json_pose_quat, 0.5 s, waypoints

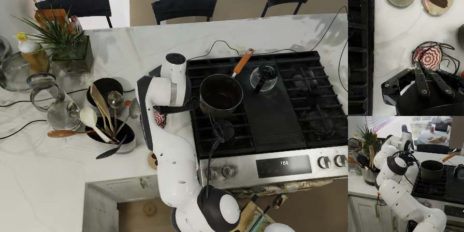R 676 -172 89, 4 14 -99, 53 84 14, 6. Camera 298 162 1031, 32 -33 -89, -72 -69 0
{"arm": {"position": [0.676, -0.172, 0.089], "rotation": [0.001, -0.276, -0.958, -0.074], "gripper": 0.006}}

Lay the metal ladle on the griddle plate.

{"arm": {"position": [0.681, -0.178, 0.085], "rotation": [-0.015, -0.280, -0.958, -0.066], "gripper": 0.026}}
